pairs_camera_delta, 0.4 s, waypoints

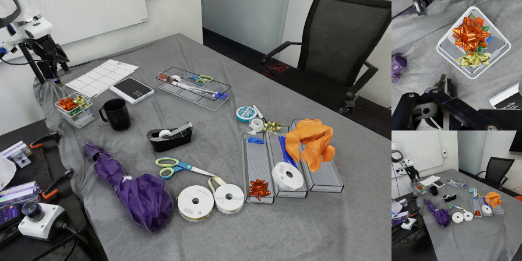R -470 -183 866, 18 72 67, -10 -67 74, 88. Camera 614, -6 -73 -68

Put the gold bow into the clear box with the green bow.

position x=+0 y=-1 z=-3 rotation rx=-0.1 ry=-0.6 rz=+0.1 grip=-1
